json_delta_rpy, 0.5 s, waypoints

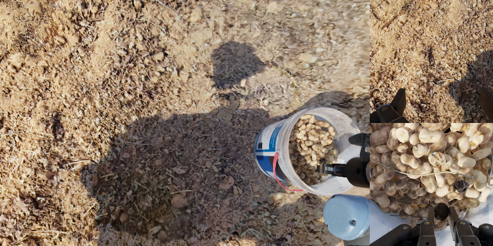R 403 -507 226, -1 0 -100, -13 -99 0, 19. L 372 338 461, 46 -1 -89, 1 -100 2, 88. Camera 456 7 868, 13 -14 -98, -2 -99 14

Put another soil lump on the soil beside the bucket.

{"right": {"position": {"x": 77.6, "y": 133.5, "z": 117.6}, "rotation": {"roll": 0.0, "pitch": -0.1, "yaw": 3.0}, "grip": 0.10}}
